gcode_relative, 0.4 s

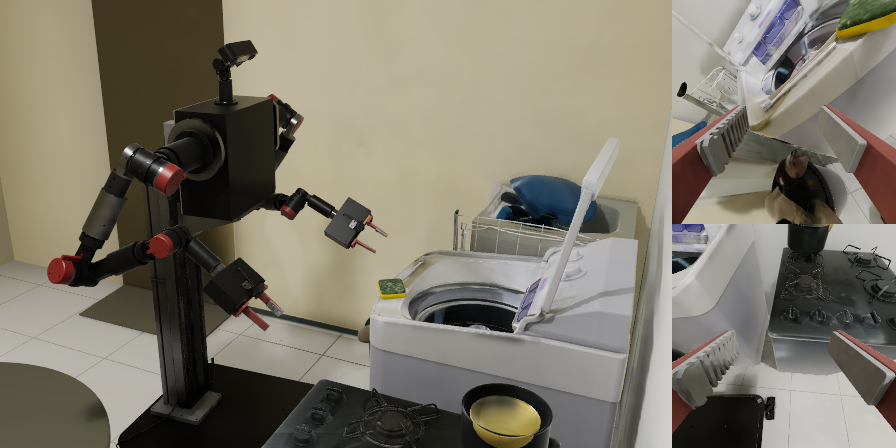R 318 -410 77, 80 -1 -60, 0 -100 2, 70. L 401 204 52, 91 -7 -41, -35 -67 -65, 57. Camera 945 -1676 825, -32 88 -34, 94 34 0

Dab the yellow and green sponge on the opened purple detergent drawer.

T2 G91 G1 X4.2 Y-52.9 Z-14.6 A16.9 B-5.4 C-12.6 S50.2
